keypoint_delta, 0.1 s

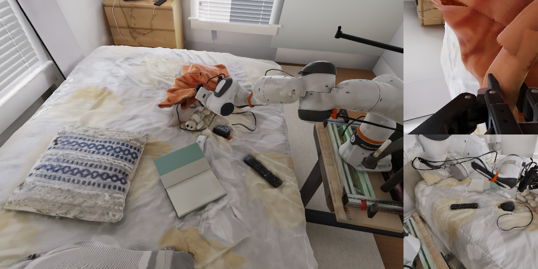R -30 809 1064, -44 34 83, 16 94 -30, 19. Camera 962, 0 74 67, 100 0 0

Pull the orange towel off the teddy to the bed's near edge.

R532465501520527500513492510
